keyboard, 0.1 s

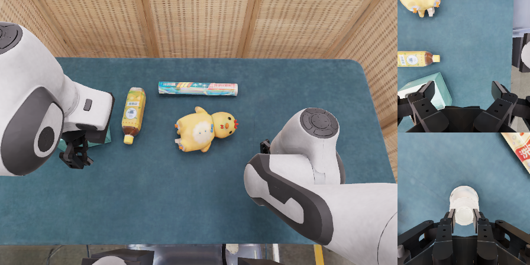R 222 752 188, 0 100 -1, 53 0 -85, 27. L -238 554 196, -2 100 -2, -9 -2 -100, 85. Camera 867, 1 93 37, 100 -1 0

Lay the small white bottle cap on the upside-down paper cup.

R> f1 x27
